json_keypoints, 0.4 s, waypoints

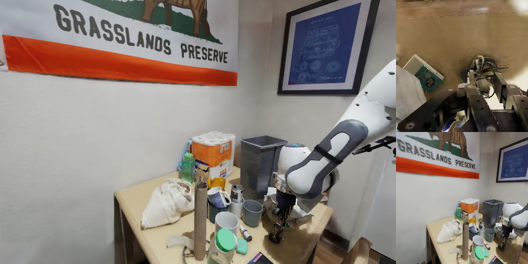R 468 -56 76, 0 0 -100, 4 100 0, 27. Camera 251 565 589, 76 -60 -23, -61 -79 2
{"arm": {"points": [468.5, -56.2, 196.0, 467.4, -80.1, 76.0, 469.2, -32.8, 75.9]}}

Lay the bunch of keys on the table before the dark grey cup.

{"arm": {"points": [437.3, -66.8, 177.5, 436.6, -77.1, 57.5, 437.2, -57.1, 57.5]}}
